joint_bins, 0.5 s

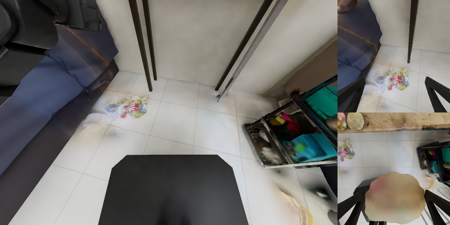R joints -152 35 135 -84 -130 -45 89, 555 -292 88, 15 -5 -99, -24 -97 1, 97. L joints 63 -50 -50 119 35 49 -85, 613 281 -86, 84 11 -54, 4 -99 -14, 99. Torso joints 296. Base. Camera 221 23 36, 51 -1 -86, -1 -100 1

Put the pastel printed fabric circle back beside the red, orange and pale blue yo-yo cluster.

140 128 128 144 134 139 128 244 123 128 128 129 127 129 133 253 124 128 128 128
